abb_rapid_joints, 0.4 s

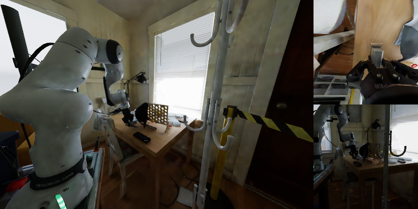R joints 53 32 10 -115 -30 136 138, 303 488 47, 18 -20 -96, 78 62 2, 37. Camera 176 -372 439, 42 88 -22, 90 -43 2
MoveAbsJ [52.9,31.8,9.8,-115.0,-30.1,136.4,138.4], vmax, fine, tool0;
g_MoveTo 36.6;

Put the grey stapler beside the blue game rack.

MoveAbsJ [52.7,31.6,10.4,-113.9,-28.3,133.7,137.1], vmax, fine, tool0;
g_MoveTo 0.0;
